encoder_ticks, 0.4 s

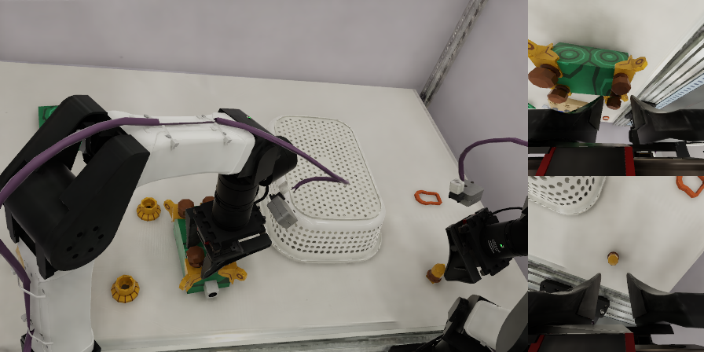R joints -40 51 33 -57 -27 -61, 148 -363 72, 46 20 -87, 42 -91 2, 53. L joints -53 97 72 -64 -1 18, 173 99 85, 2 -1 -100, -95 -32 -1, 56. Camera -249 190 731, 66 -24 -71, -15 -97 19
1588,2633,2424,1402,1739,1351,53,1445,3151,2867,1317,2037,2256,56

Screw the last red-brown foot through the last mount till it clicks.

1588,2633,2424,1402,1739,1351,53,1505,3152,2881,1303,2040,1915,56
